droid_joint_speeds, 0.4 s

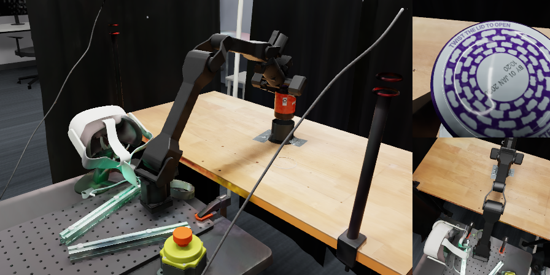R joints 11 126 111 -28 0 0, 592 109 173, 71 13 -69, 18 -98 1, 67. Camera -386 -706 547, 56 72 -40, 79 -61 0

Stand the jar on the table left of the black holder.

[0.01, 0.01, 0.03, -0.02, 0.00, 0.01, 0.69]
